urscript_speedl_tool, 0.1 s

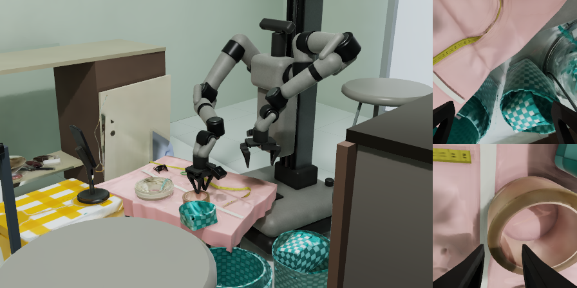R -57 772 1630, 0 100 -1, -66 -1 -75, 35. L 159 680 1654, 0 100 0, 97 0 23, 89. Camera 832, 0 34 94, 100 0 0

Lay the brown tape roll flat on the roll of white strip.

speedl(in_tool([-0.012, -0.007, 0.063, 0.04, -0.01, -0.01]), a=5) # right
rq_move(152) # right
speedl(in_tool([0.000, 0.000, 0.000, 0.00, 0.00, 0.00]), a=5) # left
rq_move(3) # left
